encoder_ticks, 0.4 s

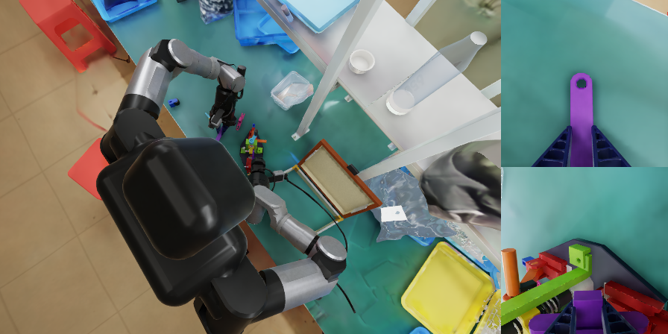R joints -62 -35 98 -116 4 53 79, 288 84 67, 49 52 -70, -45 -54 -71, 22. L joints -63 61 -97 -66 126 68 -122, 235 302 15, -51 -29 -81, -49 87 0, 18. Camera 118 -109 1044, 13 19 -97, 81 -58 0
1345,1650,3159,732,2088,2646,2951,22,1334,2745,946,1301,3480,2817,660,18

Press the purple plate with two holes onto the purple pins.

1345,1650,3159,732,2088,2646,2951,0,1288,2822,945,1195,3474,2832,611,0
